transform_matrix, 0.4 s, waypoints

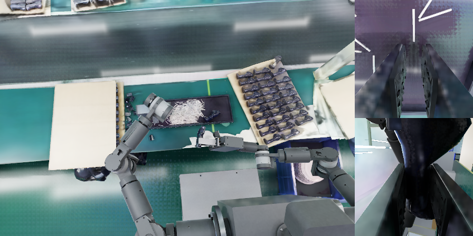R 323 182 192, 13 95 27, 4 27 -96, 16. L 505 373 26, 10 1 -99, -3 100 0, 11. Camera 168 293 1139, 27 -2 -96, -8 -100 0
right matrix: 0.990 0.045 0.131 0.323 -0.138 0.270 0.953 0.182 0.007 -0.962 0.274 0.192; gripper: 0.016
left matrix: -0.995 -0.026 0.100 0.505 -0.025 1.000 0.005 0.373 -0.100 0.003 -0.995 0.026; gripper: 0.011

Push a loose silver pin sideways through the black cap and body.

right matrix: 0.990 0.047 0.132 0.323 -0.140 0.272 0.952 0.182 0.008 -0.961 0.276 0.192; gripper: 0.000
left matrix: -0.995 -0.027 0.100 0.504 -0.027 1.000 0.005 0.373 -0.100 0.002 -0.995 0.022
